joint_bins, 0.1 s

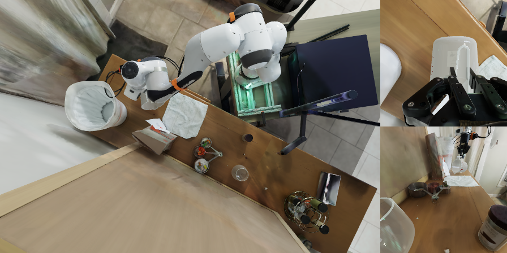R joints 14 10 -9 -115 4 125 -94, 584 59 156, -1 5 -100, -99 -13 1, 25. Camera 393 327 1368, 0 -4 -100, -99 14 0

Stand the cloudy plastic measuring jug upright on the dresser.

128 128 128 128 128 128 128 0
